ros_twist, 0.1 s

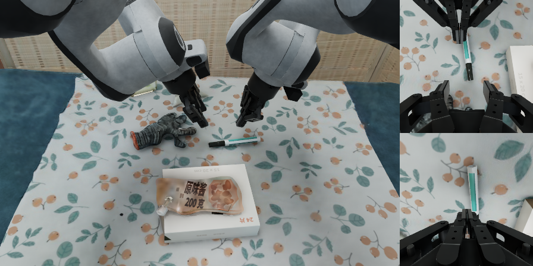R 597 -143 76, 0 31 -95, -100 -7 -2, 1. L 579 -32 112, 1 -45 -89, -100 -5 1, 51. Camera -57 3 679, 71 -4 -71, -2 -100 4

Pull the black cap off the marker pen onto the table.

right_twist: {linear: {x: 0.000, y: 0.000, z: 0.000}, angular: {x: 0.00, y: -0.02, z: 0.03}}
right_gripper: {position: 0.041}
left_twist: {linear: {x: 0.000, y: 0.000, z: 0.000}, angular: {x: 0.00, y: 0.00, z: 0.00}}
left_gripper: {position: 0.051}
